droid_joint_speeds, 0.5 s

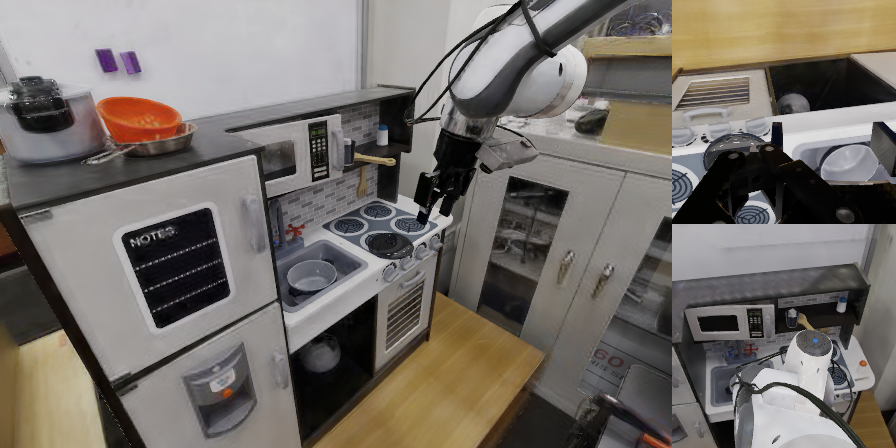R joints 7 0 -17 -132 10 140 -16, 544 -78 270, 17 10 -98, 5 99 11, 67. Camera 228 446 586, 66 -57 -49, -67 -74 -3

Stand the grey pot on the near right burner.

[0.20, 0.71, 0.04, 0.48, -0.08, 0.38, 0.71, 0.45]
